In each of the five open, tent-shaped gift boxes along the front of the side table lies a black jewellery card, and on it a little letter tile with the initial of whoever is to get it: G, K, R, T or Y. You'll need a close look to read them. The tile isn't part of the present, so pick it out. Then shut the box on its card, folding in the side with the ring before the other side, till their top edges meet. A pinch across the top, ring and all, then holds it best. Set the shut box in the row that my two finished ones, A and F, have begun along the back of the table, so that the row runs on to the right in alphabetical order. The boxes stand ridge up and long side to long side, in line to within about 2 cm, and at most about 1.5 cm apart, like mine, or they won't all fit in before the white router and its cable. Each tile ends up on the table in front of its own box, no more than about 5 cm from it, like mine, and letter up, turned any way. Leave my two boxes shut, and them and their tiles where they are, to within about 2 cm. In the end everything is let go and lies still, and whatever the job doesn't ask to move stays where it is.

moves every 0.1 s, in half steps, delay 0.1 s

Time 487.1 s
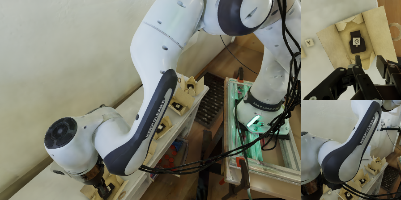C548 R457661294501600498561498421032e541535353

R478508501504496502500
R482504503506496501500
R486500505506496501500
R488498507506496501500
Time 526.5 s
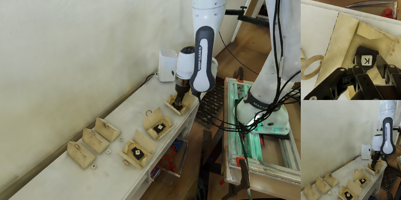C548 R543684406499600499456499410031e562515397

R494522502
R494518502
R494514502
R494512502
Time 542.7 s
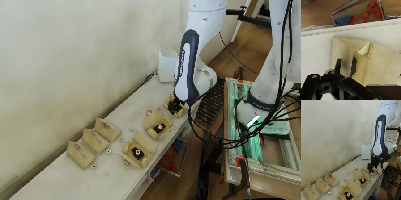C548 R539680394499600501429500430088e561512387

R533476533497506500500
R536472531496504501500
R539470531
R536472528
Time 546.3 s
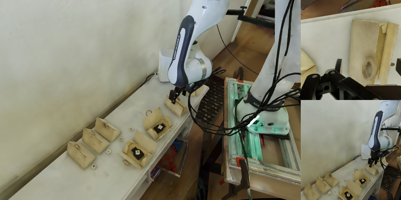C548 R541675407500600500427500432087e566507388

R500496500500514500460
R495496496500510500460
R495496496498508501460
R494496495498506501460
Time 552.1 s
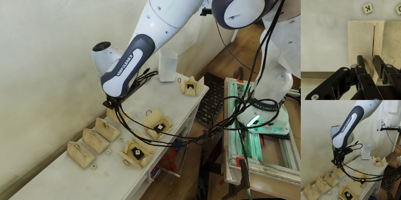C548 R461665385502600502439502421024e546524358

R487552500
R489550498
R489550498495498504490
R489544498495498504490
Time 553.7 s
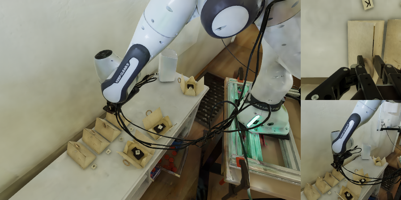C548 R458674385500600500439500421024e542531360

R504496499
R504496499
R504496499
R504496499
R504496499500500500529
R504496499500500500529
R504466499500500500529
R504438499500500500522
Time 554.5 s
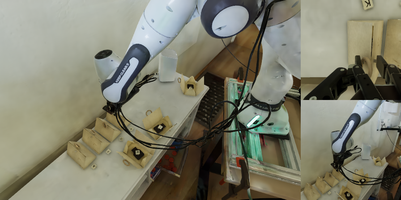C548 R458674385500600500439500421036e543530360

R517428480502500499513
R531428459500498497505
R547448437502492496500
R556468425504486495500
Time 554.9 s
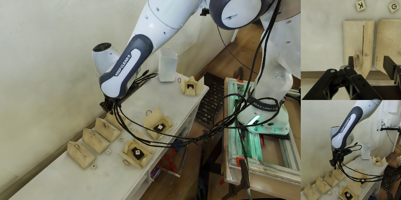C548 R458665381498600498440498420053e546525359

R561486424504484495500
R557494429505480496500
R552496433506480498500
R549496433506478501500
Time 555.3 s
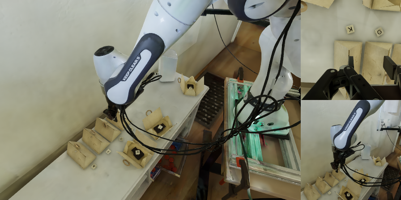C548 R465662368501600497446498416053e551519354

R547494432506476501500
R545494431504476502500
R545492431504474502500
R545492431504474502500
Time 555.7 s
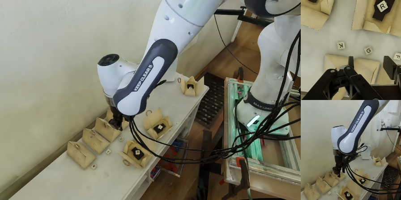C548 R471662356501600498455499410053e554516350

R542492436504476502500
R538492444504478502500
R531494454504482502500
R519494476504486502500
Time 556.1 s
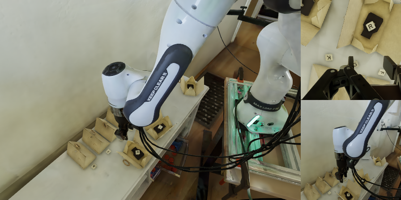C548 R477662345502600498465499406053e557513347

R514496482504490502500
R510496487502494503500
R509498486502496503500
R509498486502496503500
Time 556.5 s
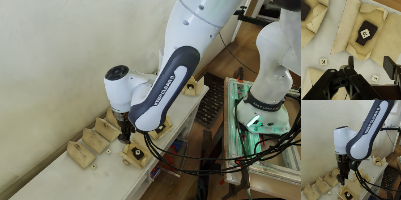C548 R480661341502600498469499405053e559512346

R509498486504496502500
R508496484
R508496484
R506496488
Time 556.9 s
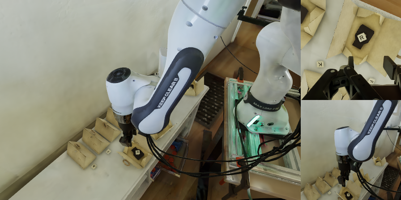C548 R482661338502600498471499404053e560511345

R504498495
hold
hold
R498498504
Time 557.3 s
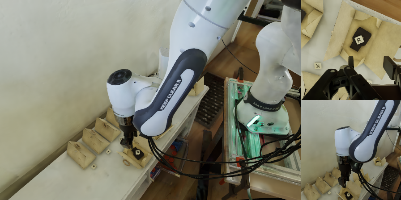C548 R482661336502600498471499404053e560511344

R498498504
R500498503
hold
hold
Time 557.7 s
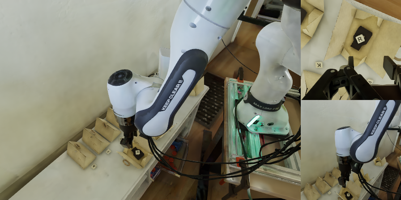C548 R482661337501600500471500404053e560511344

hold
hold
hold
hold
R507518500500486500478
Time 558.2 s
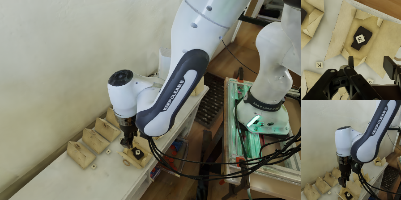C548 R482661337501600500471500404053e561511344

R513536498500472500478
R519554496500460500481
R519570496500452500490
R513578500498450501500
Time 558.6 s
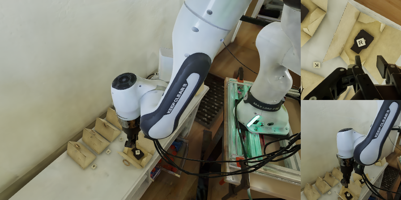C548 R485664336500600501482501402032e560512344

R507582502497450500500
R501582504497458500500
R495578504499468498500
R488570501499476498500
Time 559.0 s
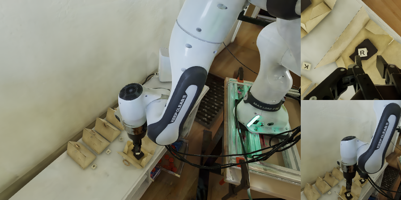C548 R488673336500600501504501400031e555516344

R484560499497484500500
R482554499497490500500
R482546499497492500500
R483542500497494500500
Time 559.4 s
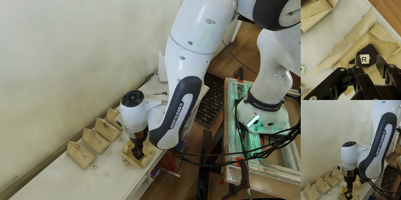C548 R488680336500600501510501401031e552521344

R484540499
R484534499
R484536499
R486536501
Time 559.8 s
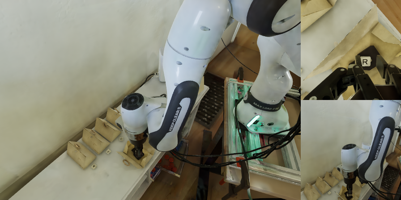C548 R488683336500600501511502401031e550523344

R486532501
R487528500
R487524500
R487520500
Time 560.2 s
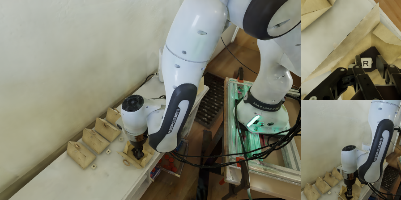C548 R488685336500600502511502401031e549524343

R487518500
R487518500
R488518501
R491514502
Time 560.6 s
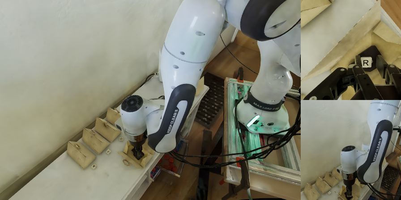C548 R487686336500600501512501401031e548525344

R496508501
hold
R502498496
R502498496
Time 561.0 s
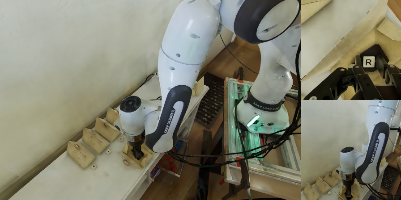C548 R486687336500600500513500401031e547527345

R503498498
hold
hold
hold
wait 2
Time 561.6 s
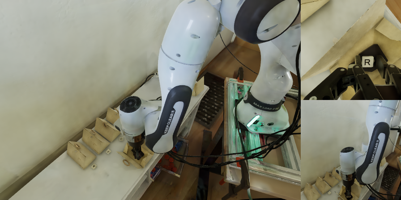C548 R486687336500600500513500401031e547527345

hold
R503498500500500500468
R503498500500500500468
R503498500500500500471
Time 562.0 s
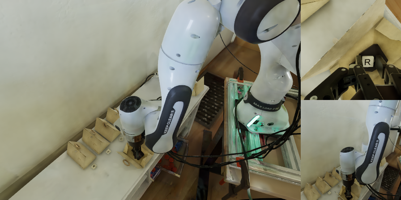C548 R486687336500600500513500401024e547527345

R503498500502500499480
R503498500502500499483
R503498500502500499483
R502498503502500499483
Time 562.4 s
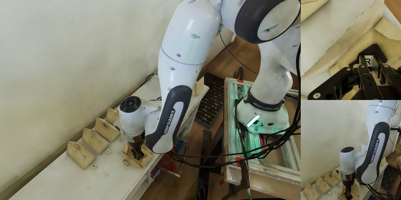C548 R486687336500600500513500401017e547527344

R504498505
R502498506
R502498503
hold
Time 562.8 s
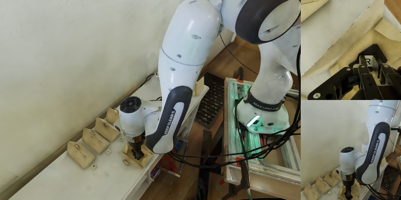C548 R486687336500600500513500401017e547527344

R502454503
R502410503
R502382519498514501490
R504366532498524501490
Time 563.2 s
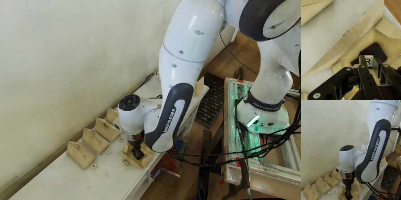C548 R486683337500600501512501401017e549524344

R511386554498530501490
R517412570497532500490
R519444581500532500490
R517464585500532500490
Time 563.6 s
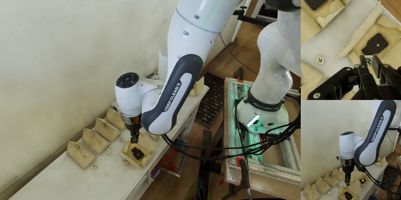C548 R486667345500600500499500400017e557513348

R514476588500534500490
R509478588498534501490
R506478588498532501490
R504476588497532502490
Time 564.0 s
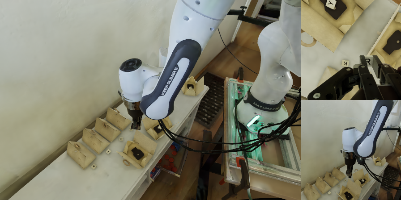C548 R488664358501600501483501401017e560509352

R504474588497532502490
R504474588498532501490
R504482588498532501490
R502492586498532501490
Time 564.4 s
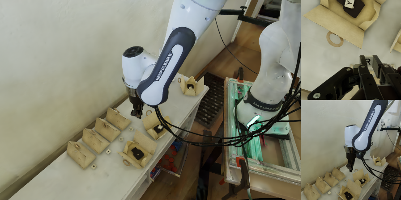C548 R489661372500600501469501405017e560508357

R501520572498532501490
R500546560498532501490
R497572540498532501490
R490594523501532502490
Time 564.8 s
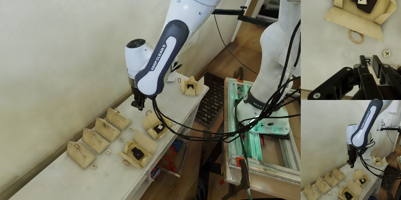C548 R491663383501600500454500411017e559509361

R480602510502528503490
R475598504502524503490e434574519
R472586503501520504490e443568521
R471562505499514506490
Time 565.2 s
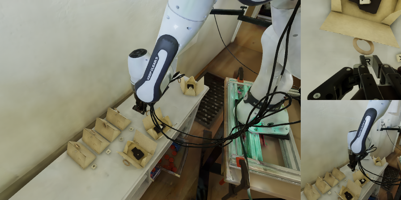C548 R493674385502600500443501418017e553515362

R472550506499508506490
R474542505499506506490
R474538502499504506490
R476538501499504506490
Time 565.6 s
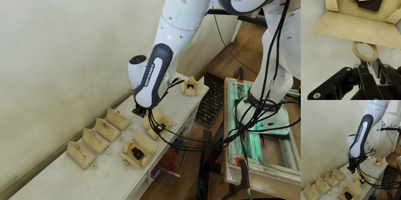C548 R492681385503600500440502420017e549520363

R477536502499502506490
R477536502499502506490
R477534502499502506490
R477534502499502506490
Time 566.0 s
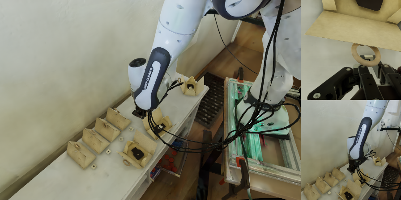C548 R492684385503600500440502420017e547523363

R478528501499502506490
R478522501499502506490
R480518503499502506490
R480514503499502506490
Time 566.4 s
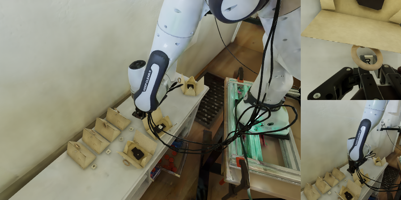C548 R492686385503600500440502420017e546525364

R480512503499502506490
R480512503499500506490
R484512502
R488510501
